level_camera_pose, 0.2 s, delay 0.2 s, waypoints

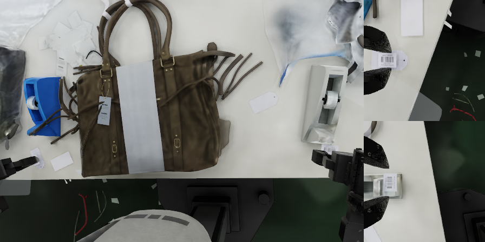R 197 721 -126, 0 100 0, -99 0 10, 52. L -788 825 -217, 1 100 0, -91 1 -41, 28. Camera 850, -25 97 -6, 97 25 0
R549680218500600500401500510052 L303706196501600500409501459028

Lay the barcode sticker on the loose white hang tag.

R549680218500600500401500510053 L303708196501600500409501459024
